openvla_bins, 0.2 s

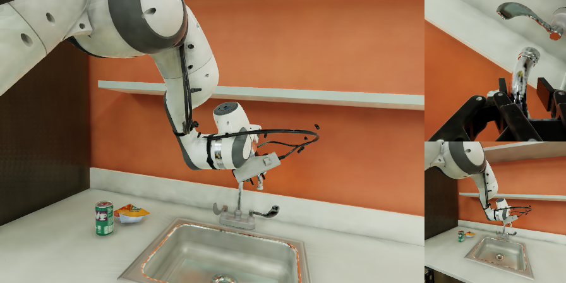R 161 134 877, 37 65 66, -89 44 7, 37. Camera 459, 6 -99 -16

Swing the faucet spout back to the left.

112 124 120 139 145 146 111
